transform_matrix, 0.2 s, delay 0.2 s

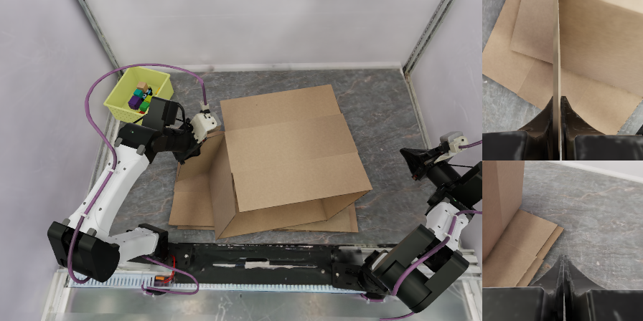R 316 -365 203, 84 54 -8, 54 -84 -3, 0. L 255 204 204, 43 -47 -77, -81 -57 -10, 2. Camera -166 -6 977, 46 10 -88, 13 -99 -4
right matrix: 0.083 0.542 0.836 0.316 0.020 -0.840 0.542 -0.365 0.996 -0.029 -0.081 0.203; gripper: 0.000
left matrix: 0.394 -0.814 0.427 0.255 -0.671 -0.573 -0.471 0.204 0.628 -0.101 -0.772 0.204; gripper: 0.002

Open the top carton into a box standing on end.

right matrix: 0.064 0.600 0.798 0.315 0.030 -0.800 0.599 -0.303 0.997 -0.014 -0.070 0.199
left matrix: 0.269 -0.844 0.464 0.274 -0.487 -0.535 -0.691 0.217 0.831 -0.040 -0.554 0.211; gripper: 0.000
